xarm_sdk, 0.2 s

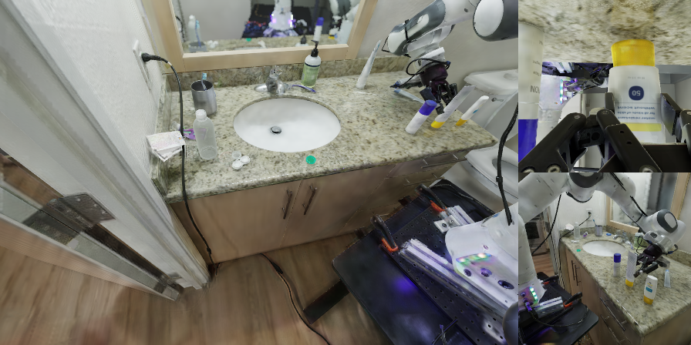R 346 -333 74, -84 23 -50, -26 -96 0, 46. Camera 148 584 495, 53 -34 -78, -51 -86 3
arm.set_servo_cartesian([346.5, -333.1, 73.5, 179.6, 60.3, -15.6])
arm.set_gripper_position(447)

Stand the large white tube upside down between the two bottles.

arm.set_servo_cartesian([343.8, -336.3, 62.3, 179.2, 59.7, -15.5])
arm.set_gripper_position(66)
